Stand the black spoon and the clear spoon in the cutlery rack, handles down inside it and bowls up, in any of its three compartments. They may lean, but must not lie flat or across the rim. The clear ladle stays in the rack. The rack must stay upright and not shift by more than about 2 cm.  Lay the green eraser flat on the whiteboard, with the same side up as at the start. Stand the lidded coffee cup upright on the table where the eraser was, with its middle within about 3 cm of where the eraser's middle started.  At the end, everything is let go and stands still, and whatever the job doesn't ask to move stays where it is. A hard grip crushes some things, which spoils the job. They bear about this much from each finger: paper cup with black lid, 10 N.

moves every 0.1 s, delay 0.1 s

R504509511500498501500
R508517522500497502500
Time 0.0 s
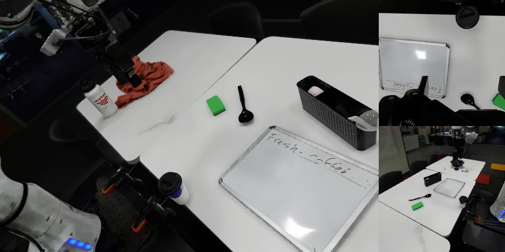C539 R434568374511598487434517573089e337475310

R512531539500491502495
R515542553501485503495
R517550565501479505500
R519554571501476506500
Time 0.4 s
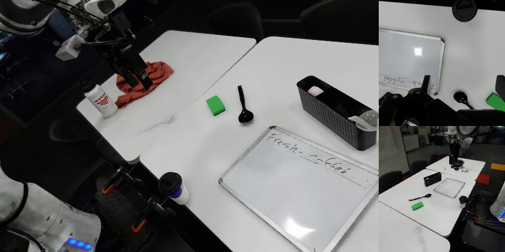C539 R436577383512599488428517567084e344473315

R520555574501475506500
R522556576501476506500
R522556577501476505500
R522556578502477505500
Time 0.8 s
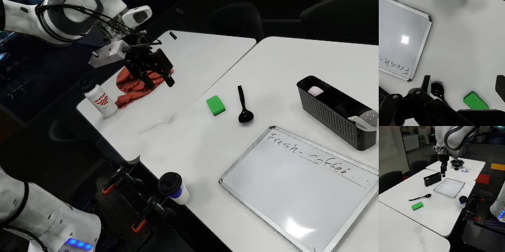C539 R440593401511599492413513548084e360473330

R522557579502477505500
R522557578502478505500
R523557577501478505500
R523557577501478505500
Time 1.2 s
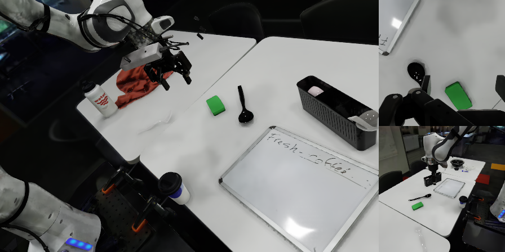C539 R444609421509599495404510527084e376479348

R523558577502477505500
R523559576502476505500
R522561574502475505500
R523562573502473505500
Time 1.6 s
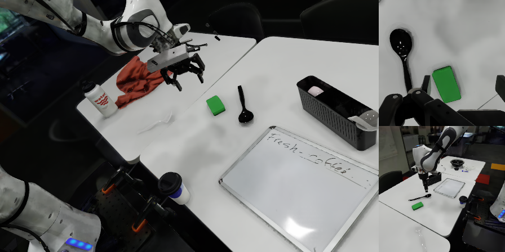C539 R448625440505600497400505505084e389492363

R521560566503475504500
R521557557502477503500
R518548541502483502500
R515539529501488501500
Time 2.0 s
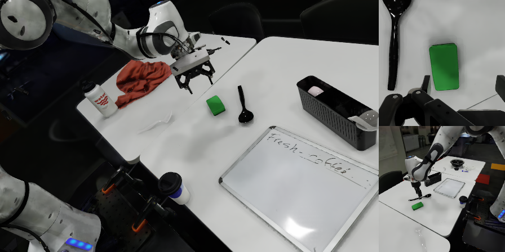C539 R451643457501600500402501481084e399509375

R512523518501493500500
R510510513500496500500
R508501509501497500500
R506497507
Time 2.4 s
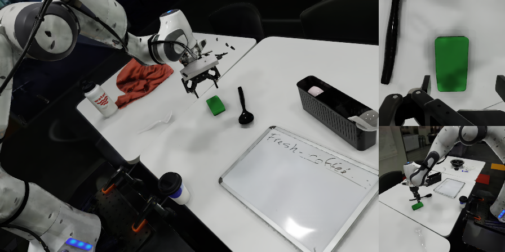C539 R453651461500600501403500476084e402518379

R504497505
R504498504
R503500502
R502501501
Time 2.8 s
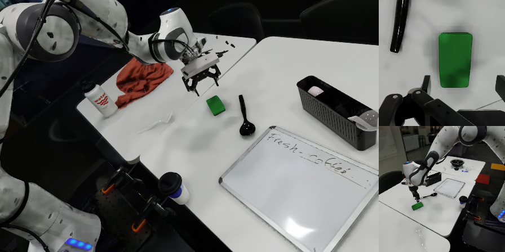C539 R454650463500600502403500474084e403518379

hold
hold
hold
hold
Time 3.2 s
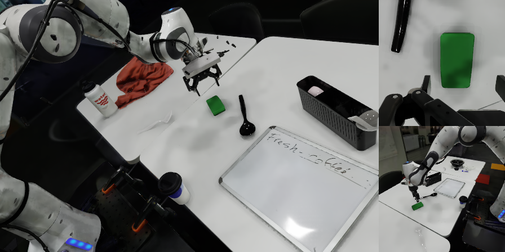C539 R455651463500600501404500473084e403520379

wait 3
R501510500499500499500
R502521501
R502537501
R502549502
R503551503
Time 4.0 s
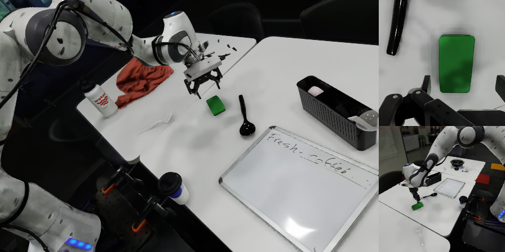C539 R454656462499600500404499473084e404523380

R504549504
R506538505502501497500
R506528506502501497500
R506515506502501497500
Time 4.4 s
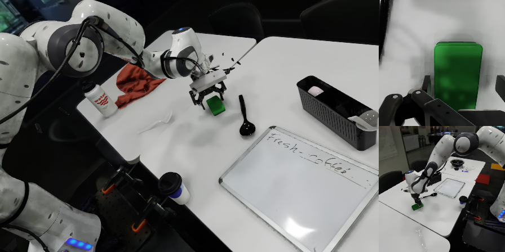C539 R453670461497600499404497473084e406532382

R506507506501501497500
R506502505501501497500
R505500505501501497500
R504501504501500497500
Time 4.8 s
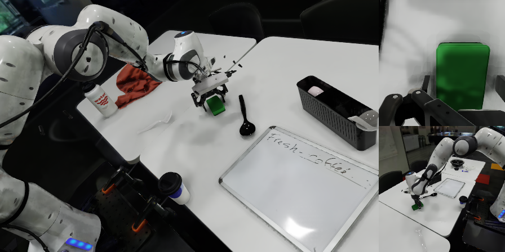C539 R454672462497600500404497473084e407535383

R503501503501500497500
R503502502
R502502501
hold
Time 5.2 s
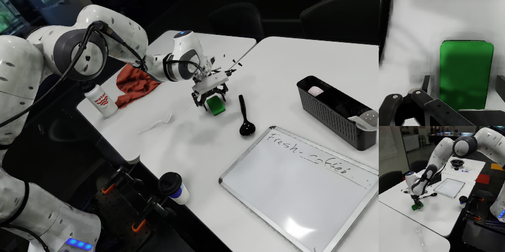C539 R454672463499600501404499472084e406535383

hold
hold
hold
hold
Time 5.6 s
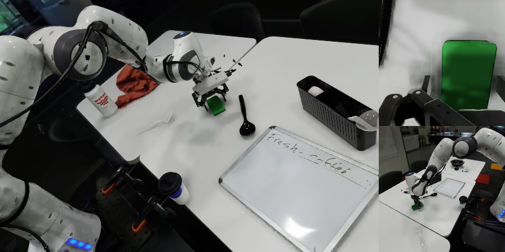C539 R455673463500600501404500472084e406535384

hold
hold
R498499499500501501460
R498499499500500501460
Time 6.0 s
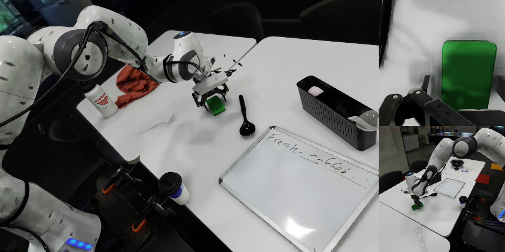C539 R455673463500600501404501473083e406535384

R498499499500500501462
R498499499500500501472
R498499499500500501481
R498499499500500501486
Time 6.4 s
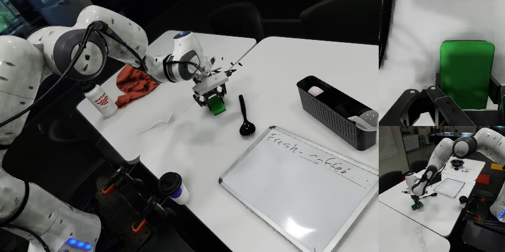C539 R455673463500600501404501473058e406535384

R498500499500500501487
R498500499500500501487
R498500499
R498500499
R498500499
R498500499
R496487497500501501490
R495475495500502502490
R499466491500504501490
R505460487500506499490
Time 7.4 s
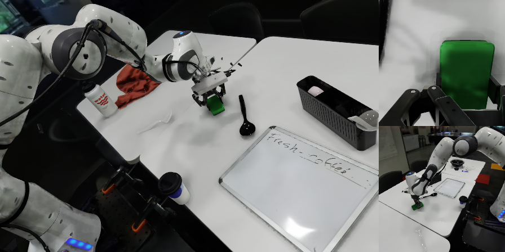C539 R454671463499600501403499474057e406533383

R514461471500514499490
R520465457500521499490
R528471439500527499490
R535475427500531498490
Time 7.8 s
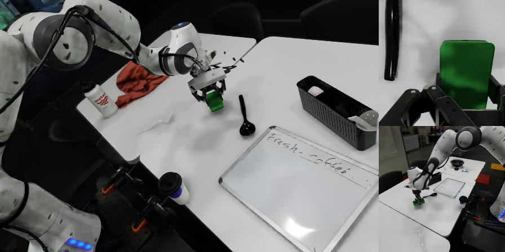C539 R458662456499600502401499488057e407524378

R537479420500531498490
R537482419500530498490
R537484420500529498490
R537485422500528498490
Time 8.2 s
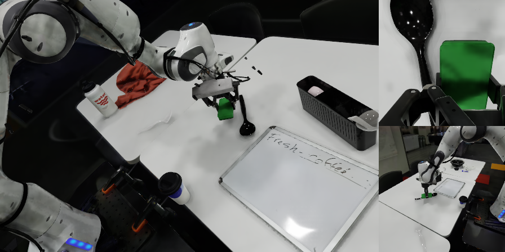C539 R469658432499600501402499519057e409515369

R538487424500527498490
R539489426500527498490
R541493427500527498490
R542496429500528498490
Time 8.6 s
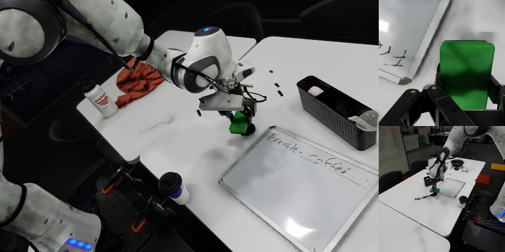C539 R481656408499600501411499545057e412511360

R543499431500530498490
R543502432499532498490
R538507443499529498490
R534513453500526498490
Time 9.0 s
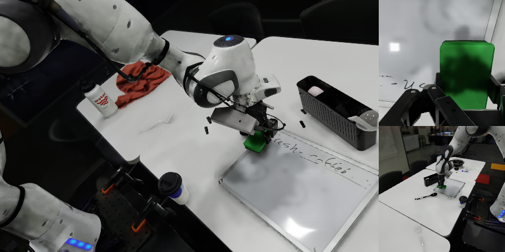C539 R493657382499600500432499573057e417511352

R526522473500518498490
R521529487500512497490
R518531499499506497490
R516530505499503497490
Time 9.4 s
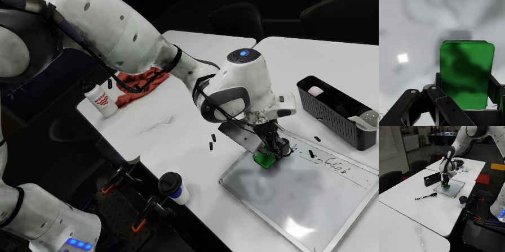C539 R495662373498600501443498582057e419513349

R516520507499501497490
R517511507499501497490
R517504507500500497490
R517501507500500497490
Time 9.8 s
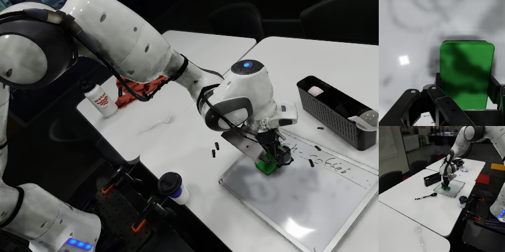C539 R495668373498600500445498583057e422517350

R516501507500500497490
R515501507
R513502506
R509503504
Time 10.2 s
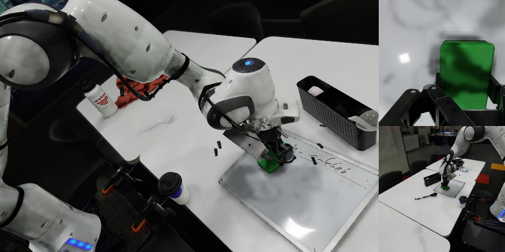C539 R498667374499600501445499583057e422518350

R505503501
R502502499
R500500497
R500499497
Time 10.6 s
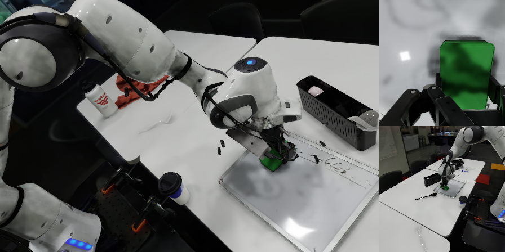C539 R499669375500600501445499583057e422520351

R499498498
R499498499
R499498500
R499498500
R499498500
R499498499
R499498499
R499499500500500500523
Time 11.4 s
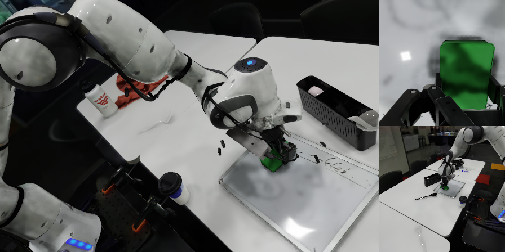C539 R500669375501600500445500583057e422520351

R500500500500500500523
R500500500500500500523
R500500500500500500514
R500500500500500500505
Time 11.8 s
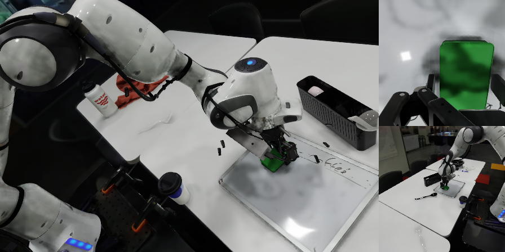C539 R500669374501600500445500583081e422520351

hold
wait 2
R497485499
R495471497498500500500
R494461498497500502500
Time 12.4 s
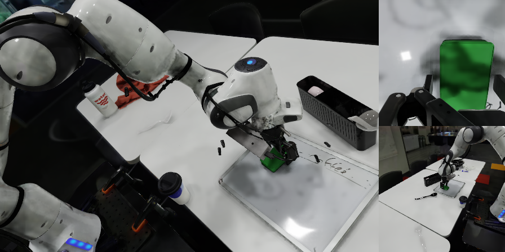C539 R500668375501600500445500583080e422519351

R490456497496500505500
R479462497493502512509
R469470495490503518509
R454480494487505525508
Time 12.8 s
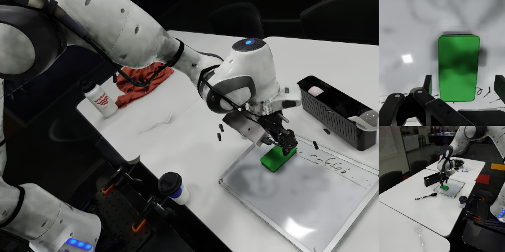C539 R499657375496600497446500584085e419513351

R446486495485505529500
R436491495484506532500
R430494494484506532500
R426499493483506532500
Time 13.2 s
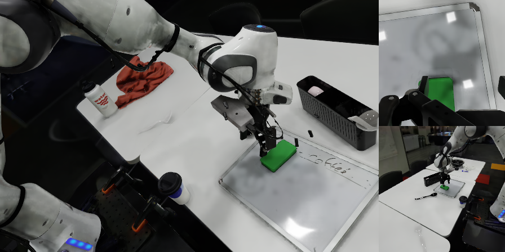C539 R478650374463591484453496588089e417513354

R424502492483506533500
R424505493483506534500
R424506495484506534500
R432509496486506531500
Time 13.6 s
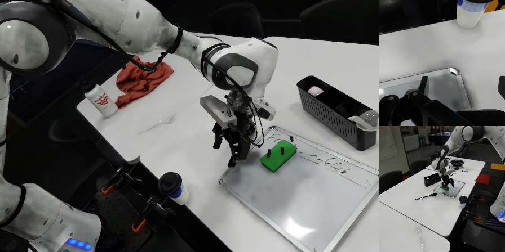C539 R456649370438573473458498591089e418517357

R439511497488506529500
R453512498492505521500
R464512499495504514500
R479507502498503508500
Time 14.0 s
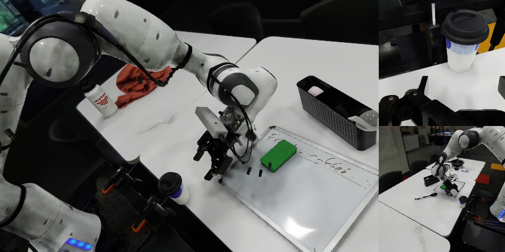C539 R438652367421551467462501592089e421527360

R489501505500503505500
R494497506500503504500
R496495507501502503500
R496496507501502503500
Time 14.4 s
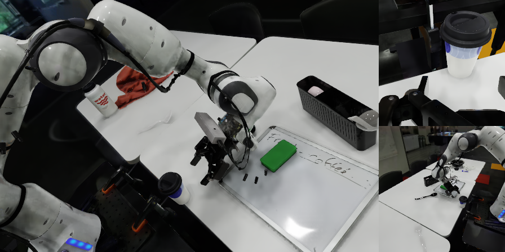C539 R435654366419548466463502593089e422529360

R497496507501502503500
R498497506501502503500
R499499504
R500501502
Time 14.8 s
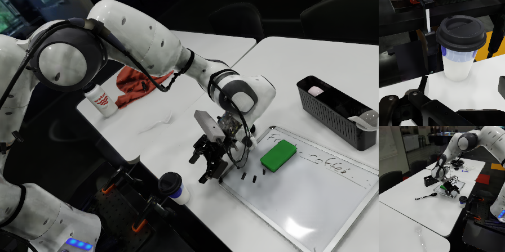C539 R434653367418546467463500593089e422529360

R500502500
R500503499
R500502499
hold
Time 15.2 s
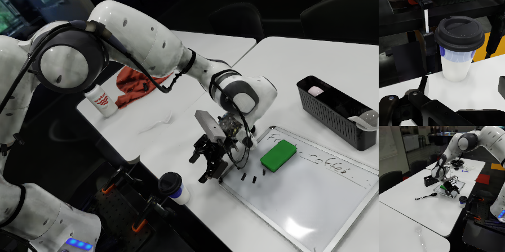C539 R434653368417546469464500593089e422530360

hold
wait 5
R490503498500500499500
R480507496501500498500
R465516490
